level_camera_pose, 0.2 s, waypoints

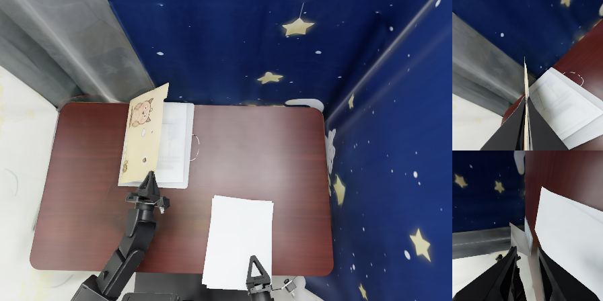R 84 990 -65, -17 20 96, 2 98 -20, 36. L -228 930 186, 11 2 99, 67 73 -9, 3. Camera 1078, 0 96 27, 100 0 0
R521748234483520596502598480036 L443732297511502599567573491003

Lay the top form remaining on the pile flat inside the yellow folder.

R524749227484518597502598482037 L447736297512503599561579490000
